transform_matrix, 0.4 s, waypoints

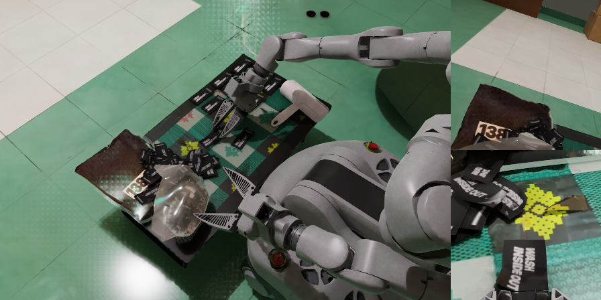R 593 -19 29, 13 65 -75, 98 -18 1, 35. L 349 277 282, 93 2 -37, 14 -95 29, 119. Camera 21 623 1163, 37 -43 -82, -75 -66 2
right matrix: 0.129 0.984 0.125 0.593 0.739 -0.180 0.649 -0.019 0.661 0.009 -0.750 0.029; gripper: 0.035
left matrix: 0.345 0.137 0.928 0.349 0.324 -0.946 0.018 0.277 0.881 0.295 -0.371 0.282; gripper: 0.119

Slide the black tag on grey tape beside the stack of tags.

right matrix: -0.039 0.977 0.211 0.628 0.820 -0.090 0.565 -0.057 0.570 0.195 -0.798 0.039; gripper: 0.032
left gripper: 0.118
